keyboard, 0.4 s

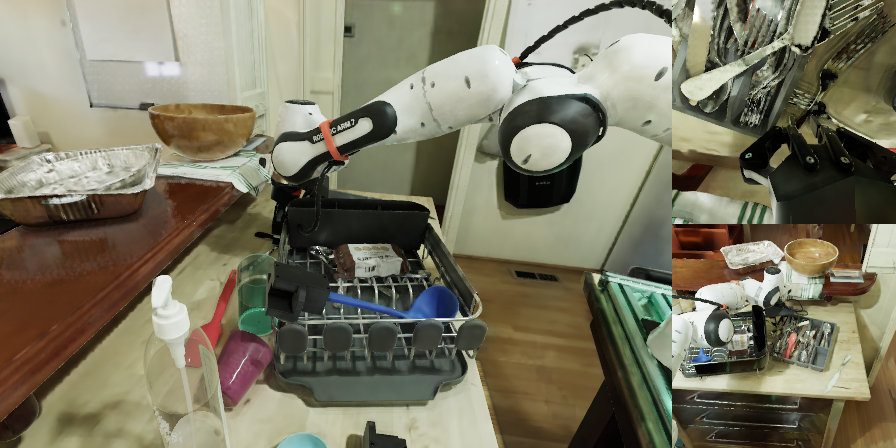R -133 437 791, -18 98 7, -2 7 -100, 29. Camera 452, 2 45 89, 100 -4 0

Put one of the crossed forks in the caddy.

> a4 s8 k4 e1 j3 x1
